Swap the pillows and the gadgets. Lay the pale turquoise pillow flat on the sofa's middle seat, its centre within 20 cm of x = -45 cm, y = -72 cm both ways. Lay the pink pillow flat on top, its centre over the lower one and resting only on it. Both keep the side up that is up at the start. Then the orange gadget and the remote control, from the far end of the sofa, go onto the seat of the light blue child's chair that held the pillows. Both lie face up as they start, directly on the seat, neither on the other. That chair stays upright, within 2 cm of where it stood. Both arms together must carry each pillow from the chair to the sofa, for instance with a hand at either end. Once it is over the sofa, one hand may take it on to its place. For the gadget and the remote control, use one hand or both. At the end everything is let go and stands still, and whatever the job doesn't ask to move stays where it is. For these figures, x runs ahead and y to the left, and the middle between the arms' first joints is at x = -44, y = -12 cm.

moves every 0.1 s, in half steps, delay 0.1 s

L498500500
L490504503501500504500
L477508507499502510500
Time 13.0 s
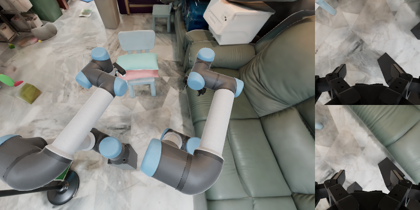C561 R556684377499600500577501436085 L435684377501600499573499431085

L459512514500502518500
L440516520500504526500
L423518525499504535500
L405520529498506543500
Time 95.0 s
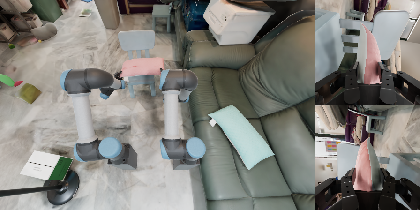C561 R508746478478516596510598485045 L412759482542502591487401508035

R500492502
R498494502
R498496500
hold
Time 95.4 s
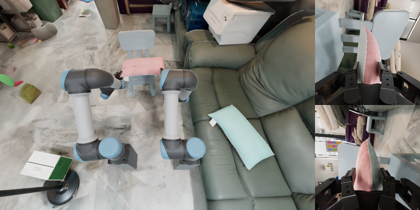C561 R508745478479516596511598486045 L413759482542501591487401508035

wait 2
R505492493500502500490 L507498495
R513486488 L515492490498502498490
R518478481498502498490 L522486485
R523474477 L526484482496504499490
R525472474496502499490 L528482480
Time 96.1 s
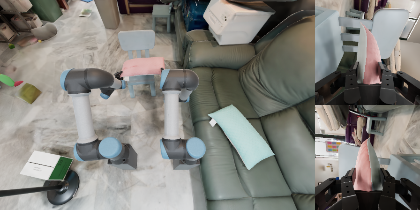C561 R510743477479517596511598485045 L414757481542502591486401508035

R527472474 L530482480496504499490
R526472472496502499490 L530480480
R525472474 L530482480495502497490
R527474474496502499490 L530482480
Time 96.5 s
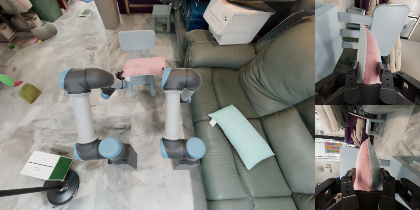C561 R513740474480518596512598484045 L418755479544503590486401510035

R527476474 L531484480496502499490
R529476474496502499490 L533484479
R531478474 L533484479496504499490
R531478474496502499490 L535484479
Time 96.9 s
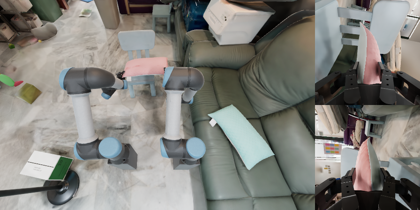C561 R517736471482520596512598482045 L421752477544504590485402511035

R531478476 L535484477
R533478475496502499490 L535484477496502499490
R531480476 L533486479
R531480476 L535486479496502499490
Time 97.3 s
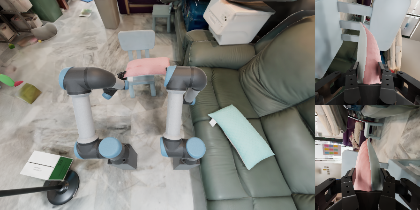C561 R521733468483521596513597481045 L426750474545504589485402513035

R533482475496502499490 L535488479
R533482475 L537488479
R535482475 L537488477496502499490
R535484475496502501490 L537488477
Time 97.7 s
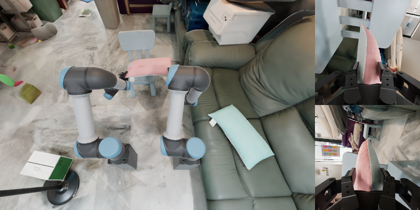C561 R525731465484522596513597480045 L430748472546505589484402514035

R535484475 L537486477
R535484475 L539486476496502499490
R533484475496502501490 L537488479
R535484475 L537488479
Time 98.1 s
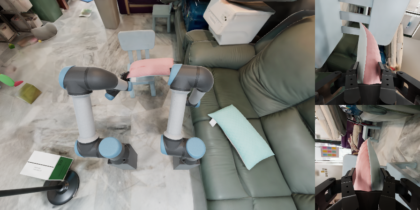C561 R529728462485524596513597478045 L435746469546506588484403516035

R535486475 L537490479496502499490
R535486475496500499490 L539490478
R537488477 L539490478
R537488477 L539490476
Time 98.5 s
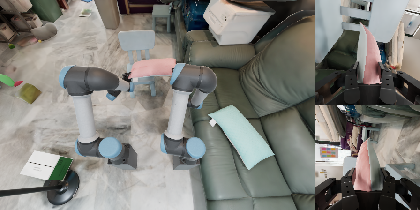C561 R534726459485525596513596477045 L439745466547507588483403517035

R537488477496500499490 L539490476496502499490
R537488475 L541488476
R537488475 L539488478
R537490475496502501490 L539490478
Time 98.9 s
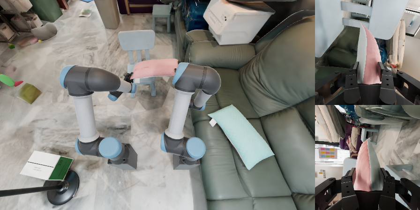C561 R539724456486526595514596476045 L444743464548508588483403518035

R537490477 L539490478
R537490477 L539490478498502500490
R537490477 L539490478
R539490474496500501490 L541490478498502500490
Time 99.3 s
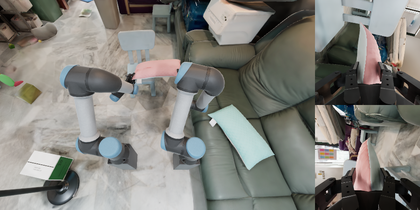C561 R543723453487527595514596475045 L449742461548509587483403519035

R539490474 L541490476
R539490474 L541490476496502499490
R537492477 L539492478
R537492477496502501490 L539492478
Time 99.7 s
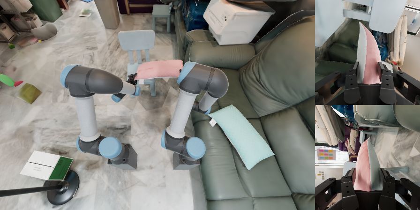C561 R548721450487528595514595474045 L454741458549510587483404520035

R537492477 L539492478
R537492475 L539492476498502500490
R539494474 L541490476
R539494474 L541490476496502501490
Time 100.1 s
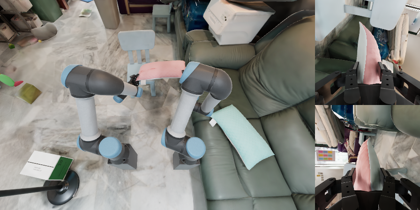C561 R553719447488529595514595473045 L459740455549510586483404521034

R539494474496500501490 L541490476
R539492474 L541492476
R537492475 L539492478
R537494475 L539492478
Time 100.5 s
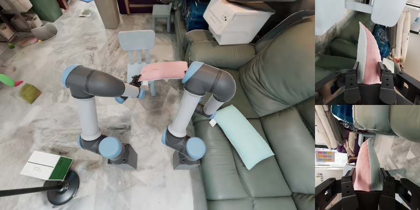C561 R558718444488530595514595472045 L464738453550512586483404523034

R537494475496500501490 L539492478498502500490
R537494475 L539492478
R537494475 L539492478
R539494474496502501490 L541492478498502500490
